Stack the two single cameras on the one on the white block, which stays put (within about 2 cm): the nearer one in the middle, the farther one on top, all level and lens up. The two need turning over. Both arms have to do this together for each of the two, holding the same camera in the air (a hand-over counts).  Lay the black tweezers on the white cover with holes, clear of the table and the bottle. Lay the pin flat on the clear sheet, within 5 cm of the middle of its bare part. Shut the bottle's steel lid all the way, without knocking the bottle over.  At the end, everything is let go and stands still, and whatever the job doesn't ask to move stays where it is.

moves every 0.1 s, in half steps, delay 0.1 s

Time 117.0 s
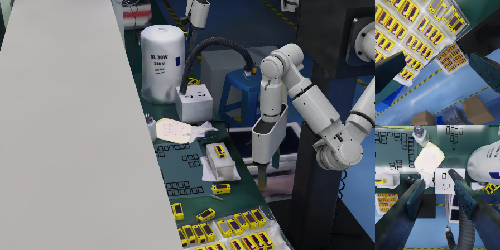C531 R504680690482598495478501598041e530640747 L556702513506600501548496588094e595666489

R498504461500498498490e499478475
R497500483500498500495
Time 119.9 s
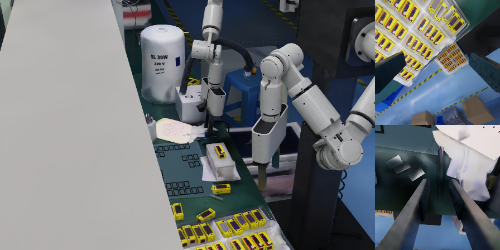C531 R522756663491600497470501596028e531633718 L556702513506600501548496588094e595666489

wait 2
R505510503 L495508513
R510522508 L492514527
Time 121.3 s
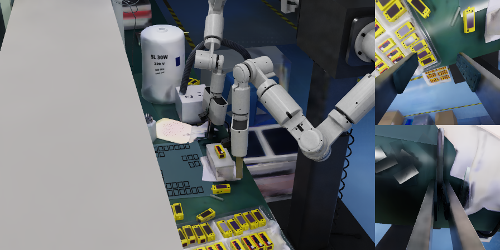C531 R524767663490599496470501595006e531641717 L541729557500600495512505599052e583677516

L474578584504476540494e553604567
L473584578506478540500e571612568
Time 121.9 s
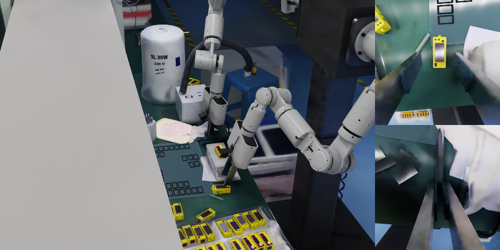C531 R524767663490599496470501595006e531641717 L533755578467594496491501600045e599702531

L503524505
L502506502
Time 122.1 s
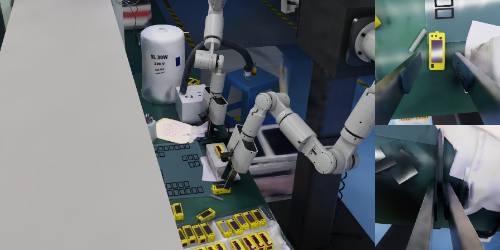C531 R524767663490599496470501595006e531641717 L533759579467594496490501600044e602705534

hold
hold
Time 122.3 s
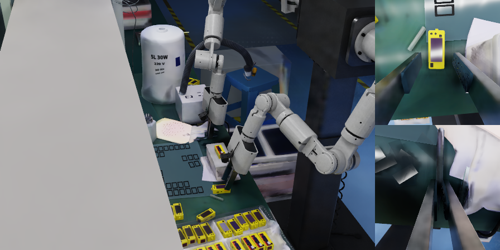C531 R524767663490599496470501595006e531641717 L534760579467594496490501600044e603706535

R498484500 L498510498
R496466501 L499522496
R465442513504500501495 L500524498e528522522
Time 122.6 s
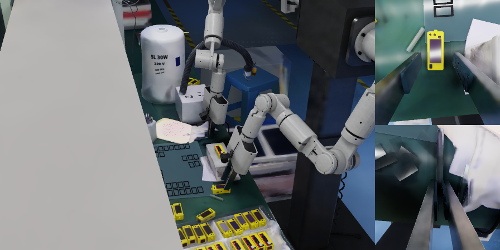C531 R524765664490599496470501595006e531639718 L533761580466594496490501600044e604706535

R434426523508500502495 L500524498e532526531
R408446529509502504495 L502516502502498498460
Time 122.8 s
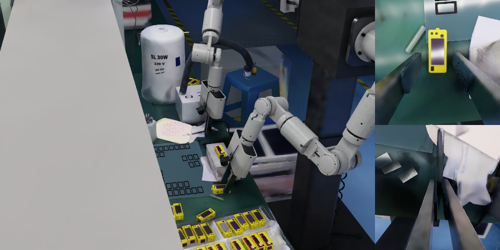C531 R520758666490600499469498595006e531635719 L533763579466594496491501600044e606708537

R390468536513502505495 L500506500502498500460
R394504537512502503495 L500502500500500500466
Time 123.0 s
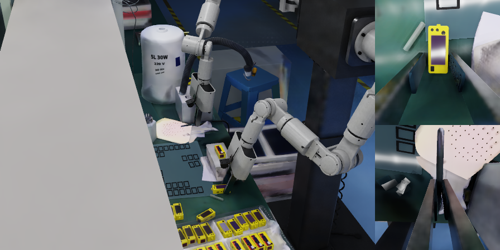C531 R508752669488599503470494595006e531633720 L533765579467594496490500599029e608709538

R400534536510502502495 L502500500500500500477e514510521
R440546522 L500500502500500500477e515510526
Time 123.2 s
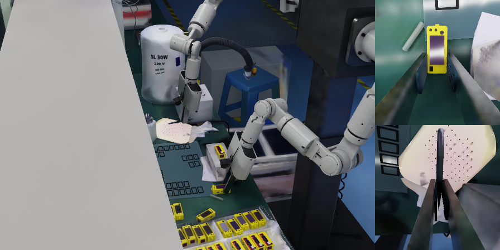C531 R496754673486599507470489595006e531637719 L533765579466594496490500599024e608710539

R480550508 L502502502500500500477
R493536503
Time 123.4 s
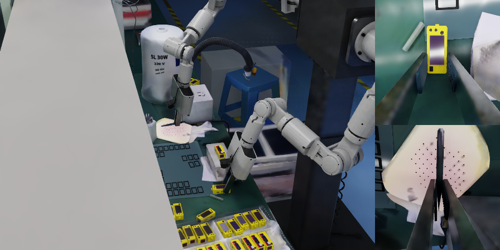C531 R491757675486599509471487595006e531642718 L533765579466594496490500599024e609710541

R500522500
R502512498500500500519
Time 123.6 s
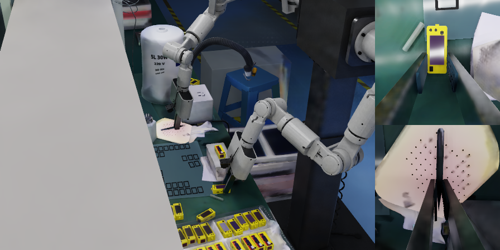C531 R491763676487599509471487595006e532646717 L533765579466594496490500599024e609710540

R500506500500500500519
R500502500500500500512 Le507504516
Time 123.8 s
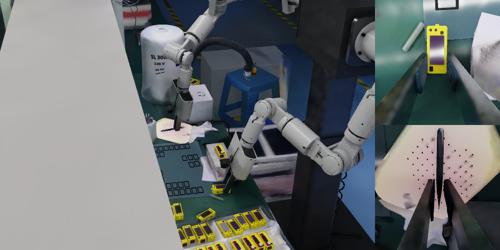C531 R491763675487599509471488595018e532647716 L533765579466594496490500599024e610711541

Le507504514
hold
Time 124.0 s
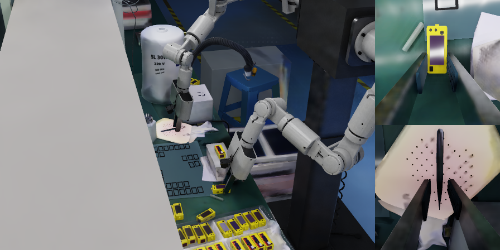C531 R490763675487599509471488595024e532647716 L533765579466594496490500600024e611711542

hold
hold
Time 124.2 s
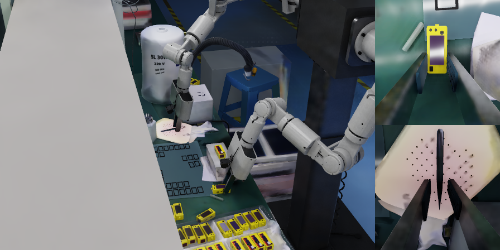C531 R490763675487599509471488595024e532647716 L533765579466594496490500599024e611711542

R500482498 L500482500
R501466496 L500466500
R507432485496502499500 L494432501508494500490
